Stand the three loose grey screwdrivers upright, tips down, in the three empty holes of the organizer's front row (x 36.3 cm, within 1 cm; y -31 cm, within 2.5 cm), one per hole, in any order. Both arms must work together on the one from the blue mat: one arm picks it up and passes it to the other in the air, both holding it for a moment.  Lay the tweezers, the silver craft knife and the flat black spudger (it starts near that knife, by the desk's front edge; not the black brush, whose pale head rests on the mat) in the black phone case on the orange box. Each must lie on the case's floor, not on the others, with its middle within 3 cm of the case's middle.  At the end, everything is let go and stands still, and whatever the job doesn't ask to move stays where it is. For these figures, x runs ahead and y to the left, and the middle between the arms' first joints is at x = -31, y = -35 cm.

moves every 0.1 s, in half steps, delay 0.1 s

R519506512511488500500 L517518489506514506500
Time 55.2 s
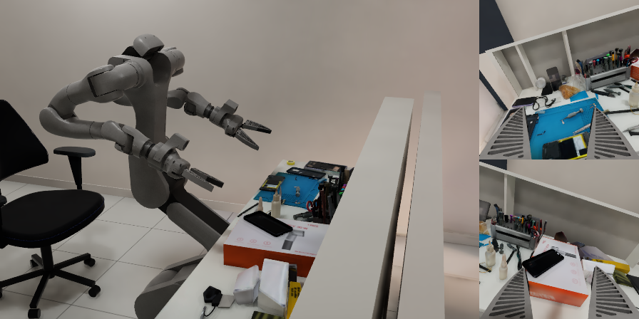C521 R482671631587538468480469407119e341633705 L526670751586539468456526414119e376629813

R537512527519474500500 L536536481512528510500
R556502533521470499486 L549536476512532510486
R566502536522470503486 L554536472513532512486
R570500535520472503478 L554532474515530512480
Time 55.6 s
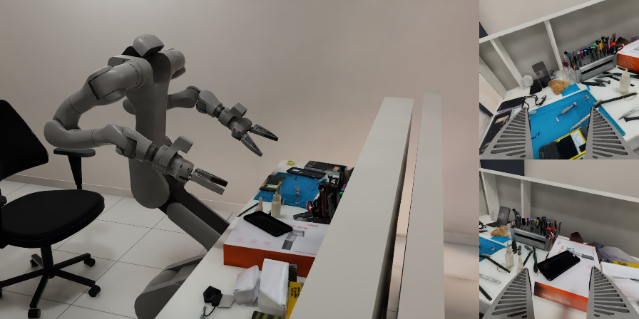C521 R490674638590544492499484401104e349648694 L533680747573551455436528428104e392640820

R572498534518474504485 L555528476514528510486
R552496522512482504494 L541520483508520506495
R554498519510482505485e574550403 L540518486510518505485
R561506527512478510485 L538528482512522510485
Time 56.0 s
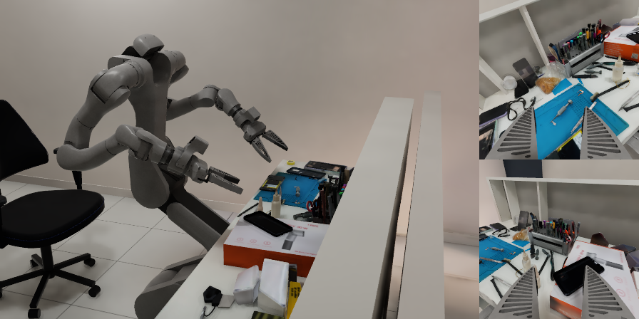C521 R501675644587547512515496401080e365663675 L541686743562559448424529442079e416646828

R553504517510482509494 L535522485512520509495
R557502522510482509486 L538518487513520508486
R562510531511478513485 L536524483515522512485
R556504520508482510493 L536518489513516508494
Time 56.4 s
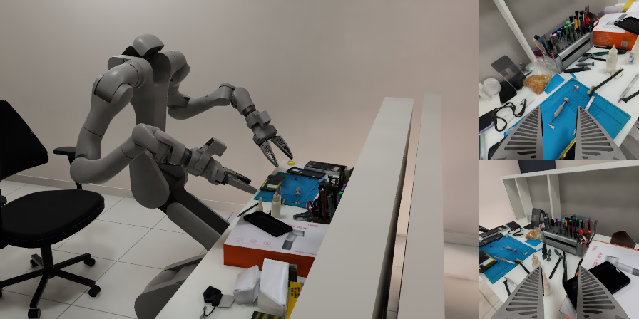C521 R512678650580553528529507405057e382668657 L547692739547569445413526458057e437643832

R557506518507482513485 L535514490513516508486
R561512527508480516485 L531518487515520512486
R557506516505484515494 L536510494516516509495
R557508516505486515485 L534506494516514509485
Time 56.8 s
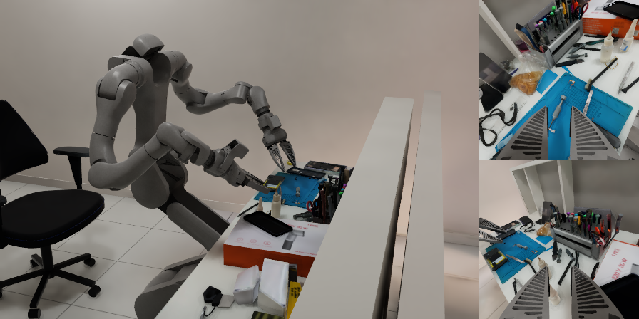C521 R522681655569559541540516410041e401666643 L551697737535577447407523472041e457636833

R561514523504484518485 L531508491517516511485
R557510518504486516494 L535502496515514507495
R559510515500488519496 L537498497517514507500
R561516523500486523500e599432437 L531504491519518510500
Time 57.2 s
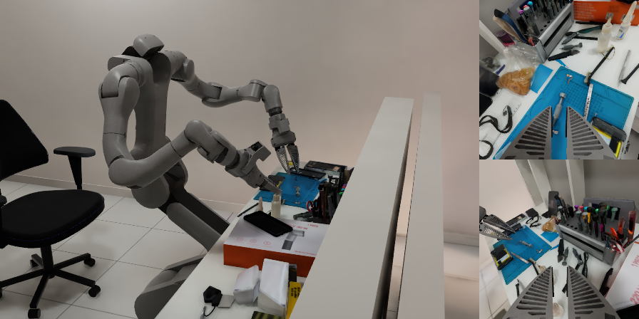C521 R532686662555566551548525416024e419659633 L553703734520586454402515486026e474626829

R553506505497492516500e579436442 L537490497515512505500e574438476
R555506489489498517500 L540486498514512503500e571436473
R555522517489496523500 L533494499519516506500
R556504495489500517500 L534484494514512503500
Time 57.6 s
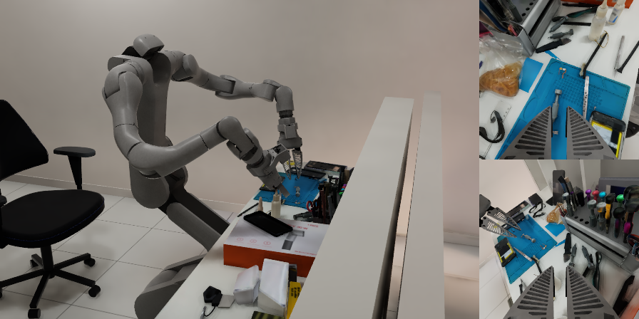C521 R541693668538577552548531418022e436646625 L555707735507593465400507499026e490617822

R551502501485502516500 L534488488515514505500
R543518519478504523500 L518510491522520513500e573458431
R545506507473508518500 L523516487515516507500e558462441
R540500505469510515500 L534514488506508500500
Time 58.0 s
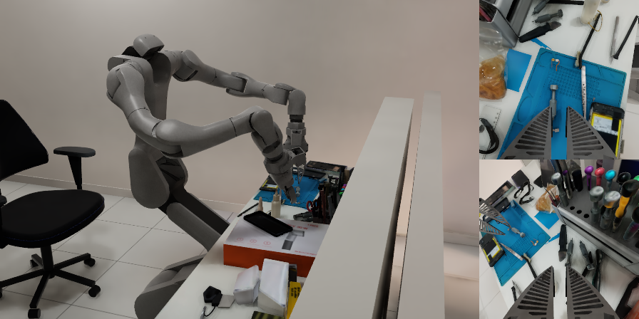C521 R546700672525588539541527413022e453630625 L558710735496597477401499511026e501613812

R529504504468512511500 L514514491
R520508508468514511500 L504504494
R509518507467514514500 Le509474497
R507518508469512513500 Le510468499
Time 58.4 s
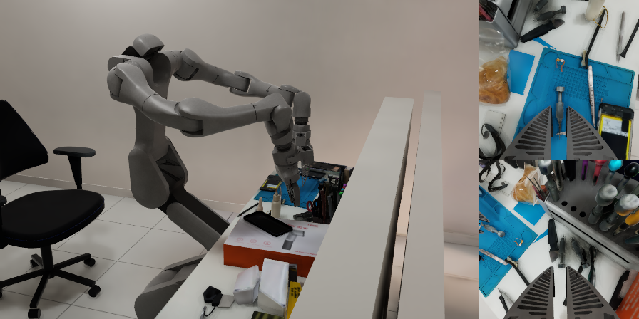C521 R548704672517597515530509405022e465620634 L557714733494598479401497513026e504610809

R508508510481506507500 L515486501
R505508509492502503500
R501514502e506484500 L494506502
R500516500496500501500e504480494 L496504501e509468497
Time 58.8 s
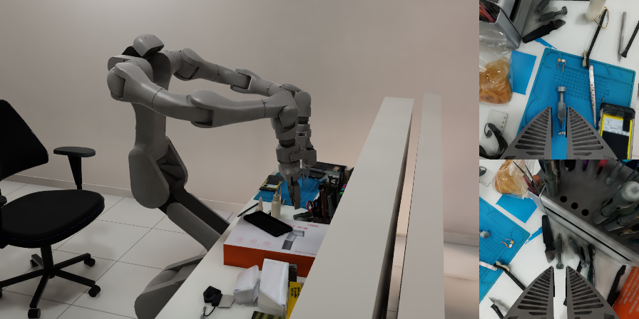C521 R548709673513599505527502404022e471617643 L559712734496598478401499513026e505607809

R513502500 Le511462496
R510502503497502499500 L517484500
R504508499
R501510502498502501500e504484501 L494506500
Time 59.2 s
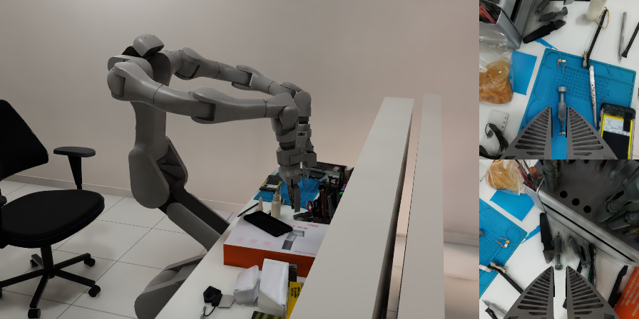C521 R549709673514599503526500404022e471614643 L560712733496598478401499513026e506603809

R500514500e506480500 L494506502e509474495
R513496500499502498500 Le509472495
R507496502 L513488500
R503498503
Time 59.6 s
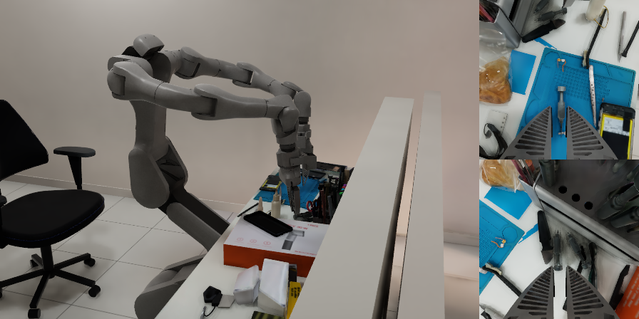C521 R549711673513599502525499403022e472613644 L560712733496598478401499513026e506601808

L494506500
L494504500
L498502501
hold
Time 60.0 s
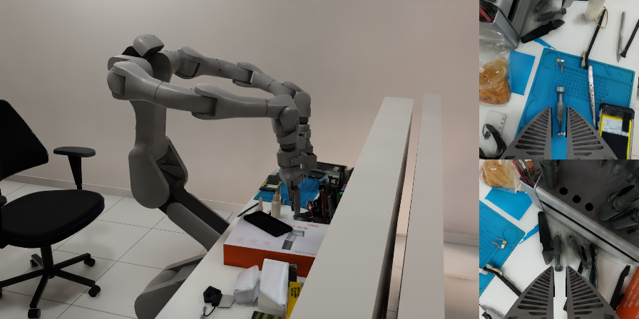C521 R549711673513599502525499403022e472613644 L559712733496598478401498513026e506601808

hold
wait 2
R498504501
R498510501500498500500
R497514503
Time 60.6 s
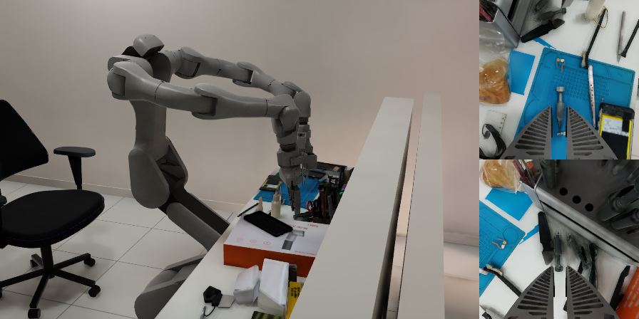C521 R549712674513599503526499403022e472613644 L559712733496598478401498513026e506600808

R498510501
R498510501e502486493
R497514499498498501500e502482493
R510502505
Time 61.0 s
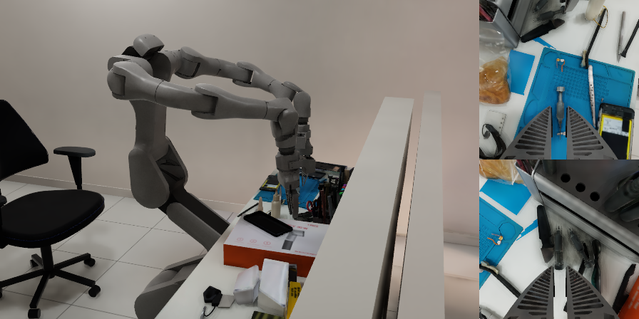C521 R548715673512599502527499404022e472612643 L559713733496598478401498513026e506600808

R506500506
R502506499
R501510497
R501514497e501494496
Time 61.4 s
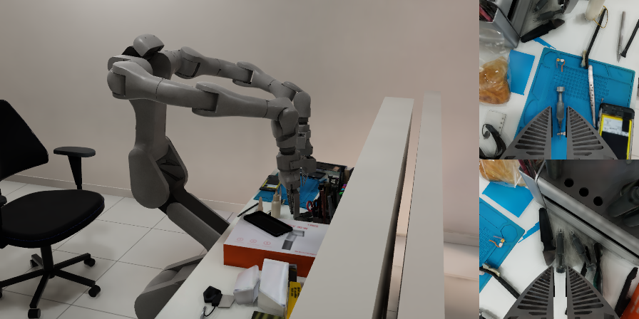C521 R549715674512599502527499404022e472611644 L559713733496598478401498513026e506600808

R499512498e500490494
R508498504
R506502504
R501504504500498500478
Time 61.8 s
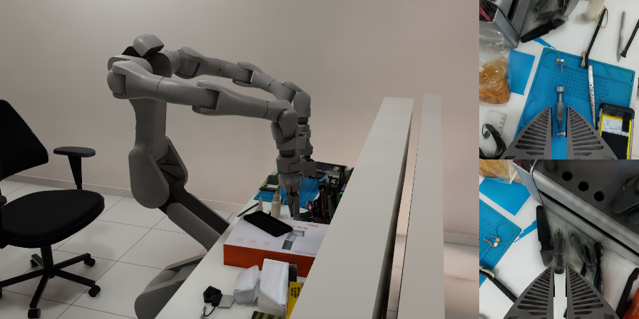C521 R549717674512599502527499404022e472610643 L559713733496598478401498513026e506600808

R502504499499498498478
R499504498499500498484
R499502496500500500484
R500500500500500500484
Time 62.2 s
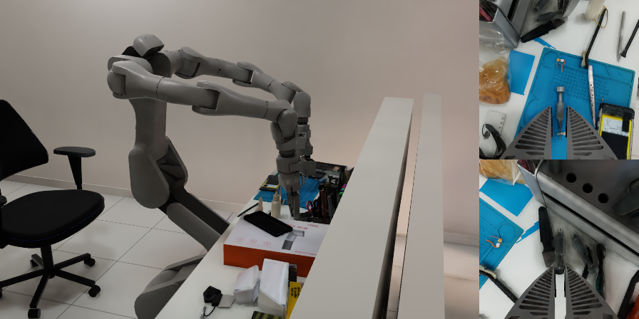C521 R549717674513599503527499404016e472610643 L559713733496598478401498513026e506600808

hold
hold
R499500504
R499500504
